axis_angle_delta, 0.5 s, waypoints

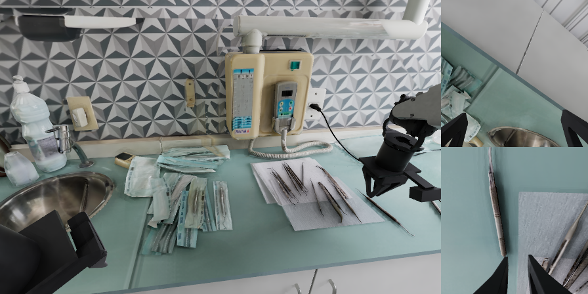R 586 -318 46, 13 0 -99, -15 99 -2, 18. L 306 251 125, 36 -5 -93, -62 73 -28, 89. Base. Camera 150 59 394, 89 1 -45, 0 -100 -1

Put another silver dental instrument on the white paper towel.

right position: -1.2 -2.1 -1.5; rotation: 0.28 0.11 0.95 3.5; gripper: 2.1
base: 0.0 0.0 -0.1
